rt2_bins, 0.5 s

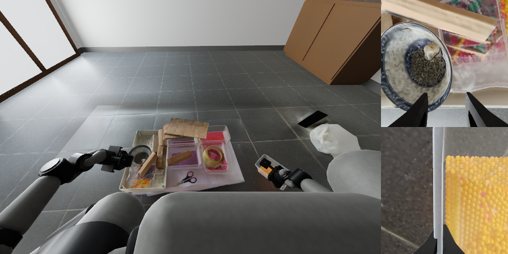R 386 -385 98, 32 3 -95, 64 -74 20, 2. L 373 358 303, 32 -36 -88, -91 15 -39, 33. Base. Camera 64 59 853, 69 1 -72, 1 -100 -1

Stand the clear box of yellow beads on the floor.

0 132 132 87 130 126 128 255 126 134 125 129 122 122 169 128 128 128
